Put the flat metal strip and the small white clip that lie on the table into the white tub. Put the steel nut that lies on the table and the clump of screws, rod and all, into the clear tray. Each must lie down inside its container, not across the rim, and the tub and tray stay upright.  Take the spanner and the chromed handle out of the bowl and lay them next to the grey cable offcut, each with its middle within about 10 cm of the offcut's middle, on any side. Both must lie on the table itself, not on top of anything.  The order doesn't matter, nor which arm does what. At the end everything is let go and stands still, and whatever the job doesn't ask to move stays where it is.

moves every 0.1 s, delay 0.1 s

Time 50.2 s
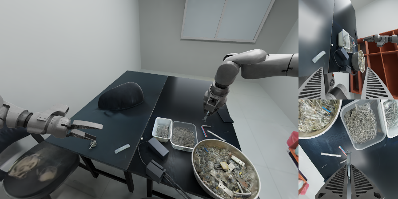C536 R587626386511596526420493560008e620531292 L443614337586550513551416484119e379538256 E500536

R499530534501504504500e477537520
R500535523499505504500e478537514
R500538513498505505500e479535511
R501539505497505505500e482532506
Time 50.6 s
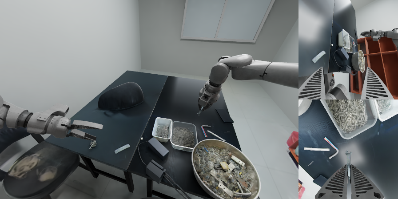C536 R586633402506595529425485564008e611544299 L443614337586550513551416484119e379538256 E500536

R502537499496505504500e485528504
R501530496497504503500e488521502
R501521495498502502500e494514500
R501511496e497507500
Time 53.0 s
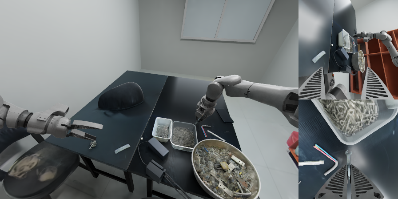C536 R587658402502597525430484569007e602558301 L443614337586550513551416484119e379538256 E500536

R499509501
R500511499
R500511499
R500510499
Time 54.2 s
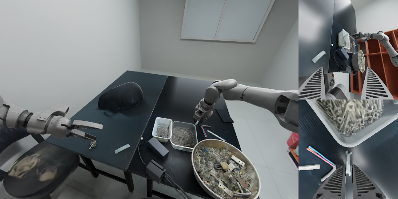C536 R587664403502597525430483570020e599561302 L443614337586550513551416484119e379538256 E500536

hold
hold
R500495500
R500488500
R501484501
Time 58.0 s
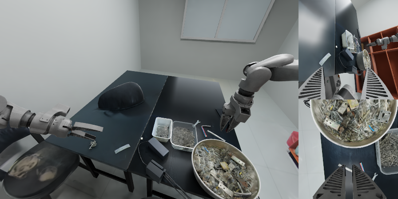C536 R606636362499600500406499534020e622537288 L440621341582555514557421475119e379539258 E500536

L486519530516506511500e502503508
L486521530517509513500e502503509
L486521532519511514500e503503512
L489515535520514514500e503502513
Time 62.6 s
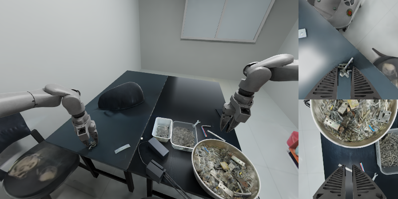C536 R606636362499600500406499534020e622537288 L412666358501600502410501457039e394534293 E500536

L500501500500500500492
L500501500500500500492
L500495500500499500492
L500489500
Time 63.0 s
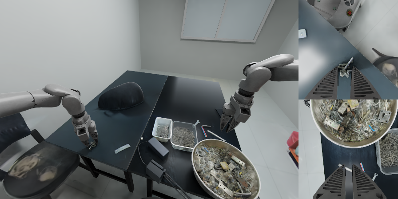C536 R606636362499600500406499534020e622537288 L412666357501600502410501457038e394534293 E500536

L500484502
L500482503
L501482503
L501483503
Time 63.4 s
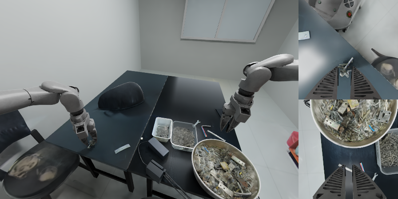C536 R606636362499600500406499534020e622537288 L412661357500600501410501456038e393532291 E500536

L500483502
L500485502e499487500
L501491502e501489502
L502492507
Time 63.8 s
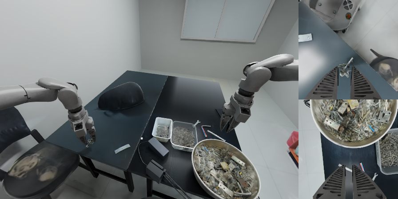C536 R606636362499600500406499534020e622537288 L411657356500600501410500456038e392529291 E500536

L502496504
L501499501
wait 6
L504500503500502500490e501500502
L514500510502506499490e505499506
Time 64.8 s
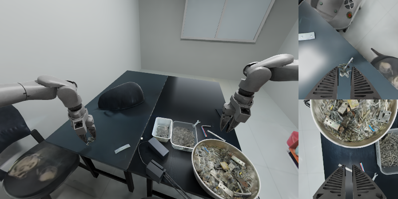C536 R606636362499600500406499534020e622537288 L412655358501600502410501456038e392528291 E500536

L529499519505511498490e509497511
L542497526507517498490e514495516
L557494530508523497490e519493521
L568493528508527497490e524491524
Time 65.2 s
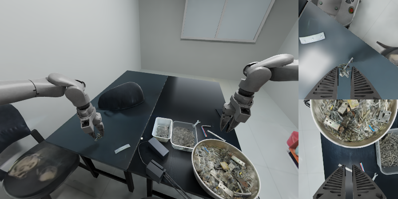C536 R606636362499600500406499534020e622537288 L425655366505599509404507473038e397526296 E500536

L575490523508530497490e529487525
L578488515507532497490e532484525
L576487506506534499490e535482524
L570487496504536501490e539480522
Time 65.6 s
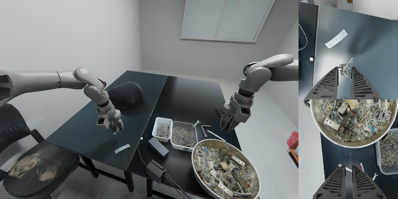C536 R606636362499600500406499534020e622537288 L454652374514598516402512516038e408521306 E500536

L561488488502535502490e541479519
L548490482500534504490e541478516
L534491479499532507490e540478512
L521491479498528509490e538479509
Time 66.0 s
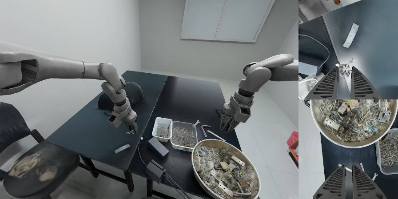C536 R606636362499600500406499534020e622537288 L477649369517598509421508561038e423513313 E500536

L510492480497524509490e535481506
L501492483498520509490e530482503
L497492488498516509490e525485501
L496493493499512507490e520490501
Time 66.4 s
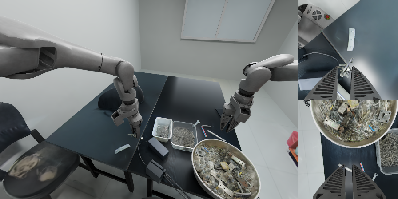C536 R606636362499600500406499534020e622537288 L480646361507600501443504582038e436506315 E500536

L495497497500507505490e512494500
L497498500500503503490e505498500
L498499500
hold
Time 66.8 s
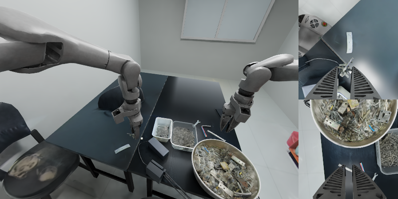C536 R606636362499600500406499534020e622537288 L479645359502600499450502587038e440504315 E500536

hold
hold
hold
hold
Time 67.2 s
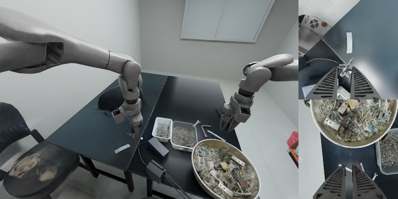C536 R606636362499600500406499534020e622537288 L479645359502600499450501587038e440504315 E500536

hold
L504501505501501499490e501500500
L516501517504505497490e507501501
L535501530507510494490e515501502
L554499538509515492490e524502502
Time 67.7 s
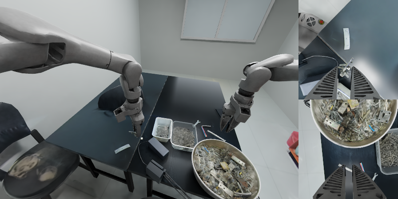C536 R606636362499600500406499534020e622537288 L484645364504600503455499589038e443504315 E500536

L570495540511521491490e532503501
L581492534511528491490e537504500
L589489521510534493490e541505498
L590489504508539496490e543506495
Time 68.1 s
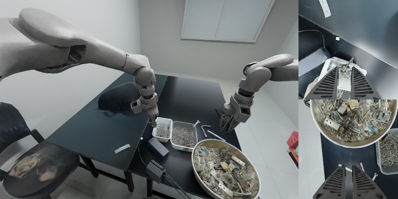C536 R606636362499600500406499534020e622537288 L512642380519597515487487598038e455505316 E500536

L582494485506543500490e544507493
L567498470504544504490e542507490
L550502461503544508490e540507488
L531506460503541511490e536507487
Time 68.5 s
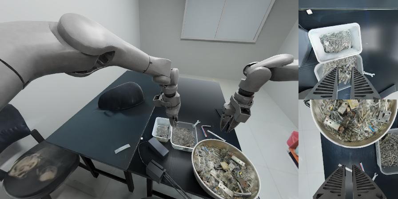C536 R606636362499600500406499534020e622537288 L542639375524597510546480586038e472508313 E500536

L516507464502537513490e531507487
L504505473502530514490e526506488
L498504481502522511490e519505490
L498503488501513507490e511502494
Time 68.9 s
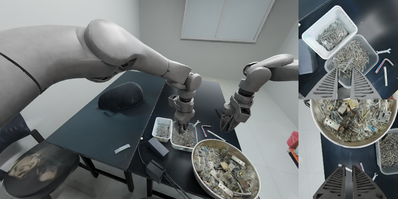C536 R606636362499600500406499534020e622537288 L547641362509599505584490554038e484510308 E500536

L498501496501505503490e505501497
hold
hold
hold
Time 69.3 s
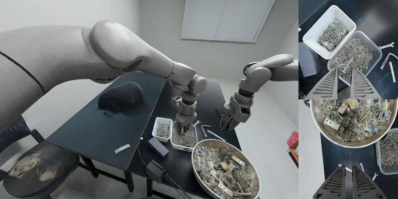C536 R606636362499600500406499534020e622537288 L547642360505600506588493547038e486511307 E500536

hold
L500506499
L500512500
L500516499
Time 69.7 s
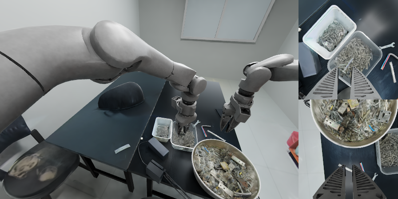C536 R606636362499600500406499534020e622537288 L546643360505600506588493547038e486511307 E500536

L500516499
L500516499
L500515500
L501515499
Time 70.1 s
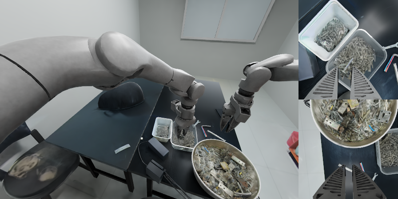C536 R606636362499600500406499534020e622537288 L546649360505600506588493547038e487516307 E500536

L501516499
L500516499499501500490e499518502
L500516499e499519502
L499518497
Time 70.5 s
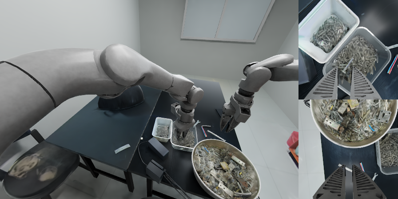C536 R606636362499600500406499534020e622537288 L547654361505600506588493546038e488521307 E500536

L499515498
L499509498499500500521
L500504499499500500521
L499502500500501501513
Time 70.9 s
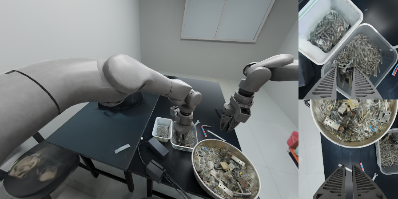C536 R606636362499600500406499534020e622537288 L547659360505600505588493547051e488525307 E500536

L499502499
L499502499
L498501499
hold
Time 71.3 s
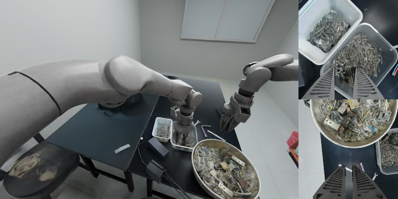C536 R606636362499600500406499534020e622537288 L547659360505600505588494547057e489525307 E500536

L499495500
L499488501
L500484501
L501483501
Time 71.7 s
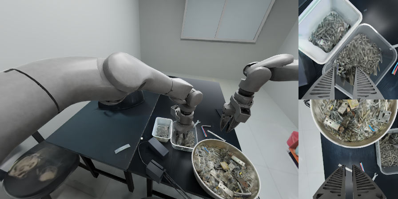C536 R606636362499600500406499534020e622537288 L546657360504600504589494546057e488523307 E500536

L501483502
L501483501e492488504
L501488501e493492504
L498490502500499500492
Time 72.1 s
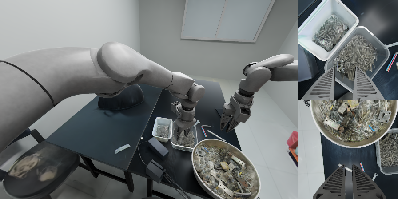C536 R606636362499600500406499534020e622537288 L547651360505600504589494546057e486518308 E500536

L500486501500499499492
L501483501500499499487
L501483502500499500491
L501483501
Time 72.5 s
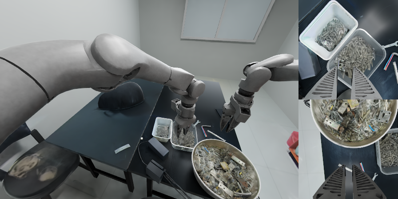C536 R606636362499600500406499534020e622537288 L546646360505600504589494546042e484515308 E500536

L502487501
L501487501
L501485499
L502483500
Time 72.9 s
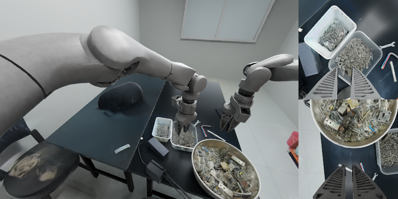C536 R606636362499600500406499534020e622537288 L546641360504600504589494546040e484512308 E500536

L501483501
L501483500
L501487500e502487495
L501493500e504492496
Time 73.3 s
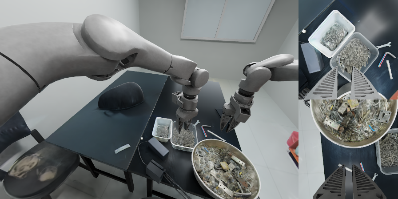C536 R606636362499600500406499534020e622537288 L546635360504600504588495547040e483508308 E500536

L504496501
L504498500
L503499500
L502499499
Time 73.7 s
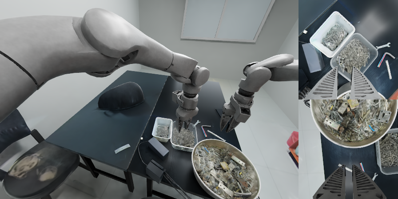C536 R606636362499600500406499534020e622537288 L546634360504600504588494547040e484506307 E500536

L502499499
hold
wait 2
L500501500500499499500e498499501
L498503501499495497500e495498503
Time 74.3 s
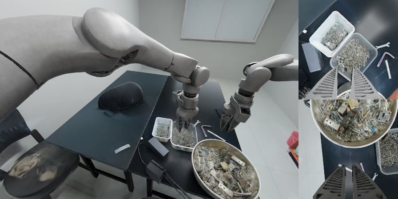C536 R606636362499600500406499534020e622537288 L547634360505600504588494547040e483506307 E500536

L492505505498490496500e490497505
L486507508497485494500e486496506
L480509511496480493500e482495508
L473509516496476493500e479494508
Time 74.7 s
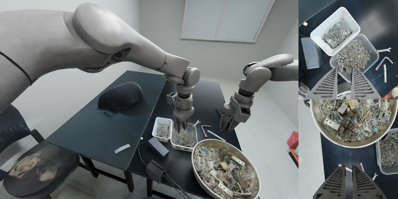C536 R606636362499600500406499534020e622537288 L544636361512599501578490561040e479505309 E500536

L464511519496471493500e475493509
L453512521496468495500e472492508
L441514520496466497500e470492508
L431516517497465499500e468491506
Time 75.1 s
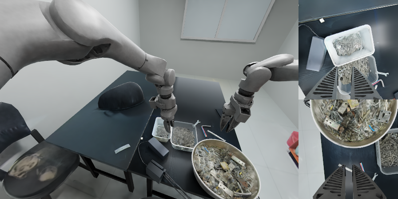C536 R606636362499600500406499534020e622537288 L529641368521598502545488589040e469502312 E500536

L422518510497464501500e468491505
L416519500496464503500e468492503
L413518490495466505500e469493502
L416517480494469507500e470494501
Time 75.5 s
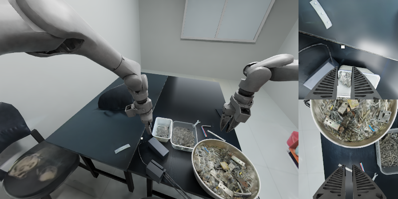C536 R606636362499600500406499534020e622537288 L497649370517598507494494600040e457499313 E500536

L423514472494473507500e473495500
L432512467494477507500e476495499
L446508468494481507500e480496499
L460506473495486505500e485498499
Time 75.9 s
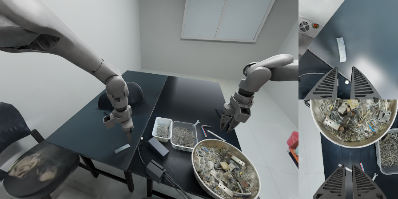C536 R606636362499600500406499534020e622537288 L467655359506600503458500591040e447497313 E500536

L475503482497492503500e491498499
L490501492499497501500e496499499
L497500498
L498501499
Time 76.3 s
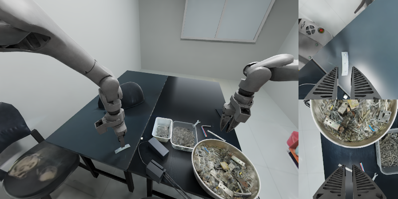C536 R606636362499600500406499534020e622537288 L459656353502600500449501586040e444497313 E500536

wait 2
L499506499
L499512499
L499516499
L499515499
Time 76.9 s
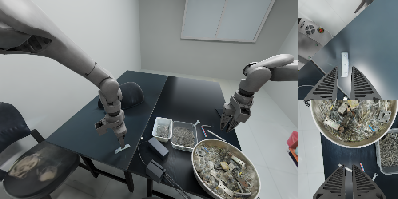C536 R606636362499600500406499534020e622537288 L459658353502600500449502586040e444498313 E500536

L499514499
L499513500
L499512500
L498511500e496511503
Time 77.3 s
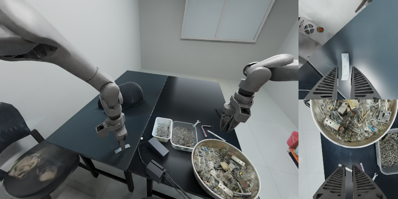C536 R606636362499600500406499534020e622537288 L459663352503600499448502586040e444502315 E500536

L498509500e495510503
L498509498
L498506499
L499504500
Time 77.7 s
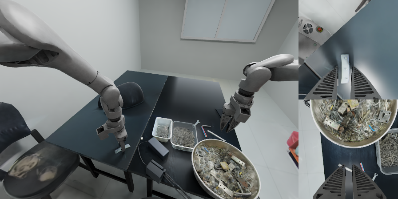C536 R606636362499600500406499534020e622537288 L459666352502600500449502586040e443505316 E500536

L499504501
L500503501500501501495
L500502501500501501495
L500501500500501501492
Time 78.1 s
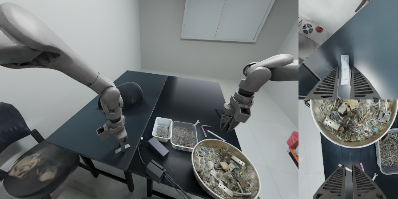C536 R606636362499600500406499534020e622537288 L459667352502600500449501586036e443506316 E500536

L499501500500500501492
L499501500500500500492
L500501500500500500492
L500501500500500500492
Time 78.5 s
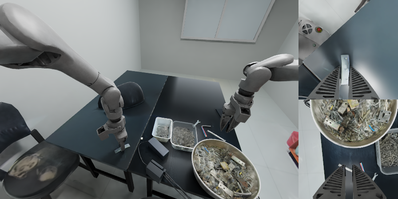C536 R606636362499600500406499534020e622537288 L459667353502600500449501586025e444506316 E500536

L500501499500500500492
L500501499500500500495
L500501500500500500506
L500495500
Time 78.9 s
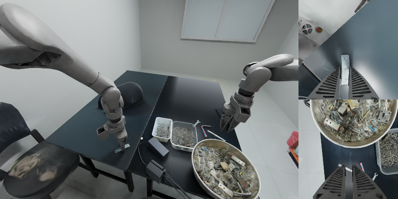C536 R606636362499600500406499534020e622537288 L459667353502600500449501586024e444506316 E500536

L500489499
L500484500
L501487500
L501493500
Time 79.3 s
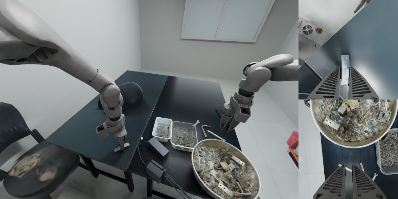C536 R606636362499600500406499534020e622537288 L458663353501600500449501586024e443503315 E500536

L501497499
L501498499
L501499499
L501499499
L501499499
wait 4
L501500501e502500500
L505498507501498500500e504500501
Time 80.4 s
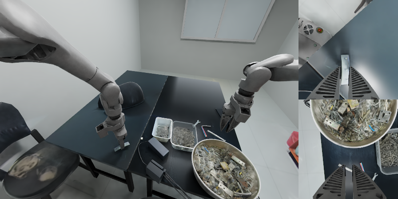C536 R606636362499600500406499534020e622537288 L459662352502600500449501586024e443502315 E500536

L510497516503495500500e507501501
L514496524505492500500e511502501
L517495528506490500500e514502501
L522493531507489499500e516503501
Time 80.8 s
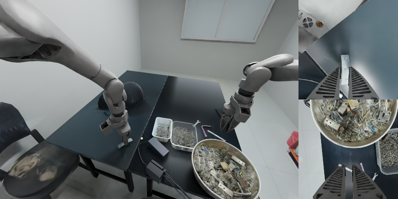C536 R606636362499600500406499534020e622537288 L464660359502600504441498581024e446502315 E500536

L527491532507487499500e518503501
L532489533507486498500e521504501
L533488531506485498500e522505500
L536487529505485498500e523506500
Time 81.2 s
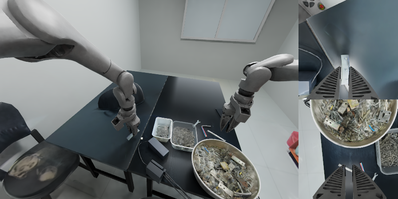C536 R606636362499600500406499534020e622537288 L476655372503599514425493566024e453502315 E500536

L538487523504485498500e523506499
L540486517503485497500e523506498
L542486512502486497500e523505497
L542486508501487497500e522506497
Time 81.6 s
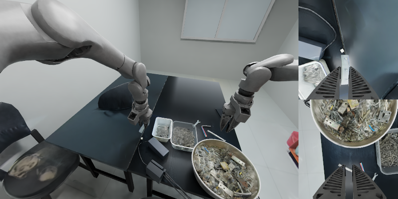C536 R606636362499600500406499534020e622537288 L492649380504598520412495547024e462504314 E500536

L541487503499488496500e521506496
L539488499498489496500e519506496
L537489496498491497500e517505496
L532491494498492497500e514505496
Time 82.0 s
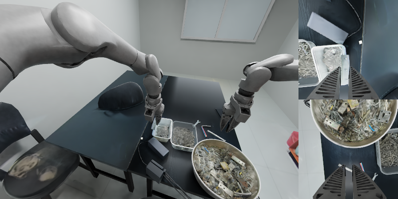C536 R606636362499600500406499534020e622537288 L510642381507598519405501530024e470505313 E500536

L526493494498494497500e512504497
L520495497499496498500e509504498
L512497499e506503499
L504500500e503503500
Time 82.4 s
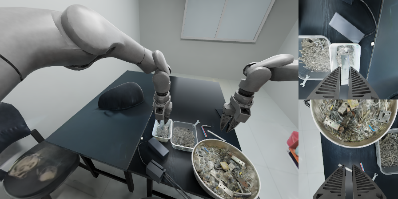C536 R606636362499600500406499534020e622537288 L520639378510598517403506523024e474506312 E500536

hold
hold
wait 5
L500506500499499500490
L500512500
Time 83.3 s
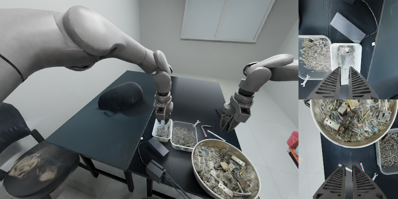C536 R606636362499600500406499534020e622537288 L520639379510598517403506522024e475507311 E500536

L500517498
L498517498
L498517499e496511504
L499516500e495512504
